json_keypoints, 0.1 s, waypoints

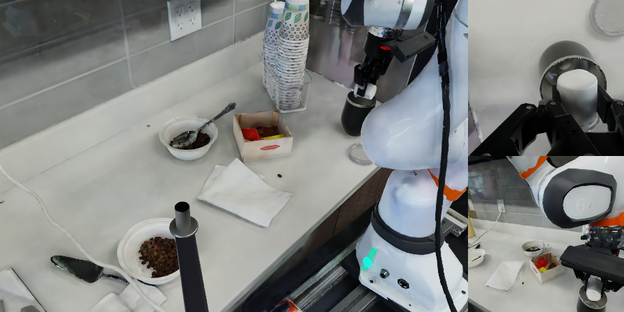R 329 -312 144, 5 0 -100, -3 100 0, 36. Camera -197 602 745, 58 -50 -65, -64 -77 2
{"arm": {"points": [323.5, -311.9, 263.9, 330.0, -339.6, 144.0, 328.6, -283.9, 144.0]}}

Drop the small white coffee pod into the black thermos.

{"arm": {"points": [322.5, -314.1, 262.4, 328.8, -323.9, 142.5, 328.4, -303.9, 142.5]}}
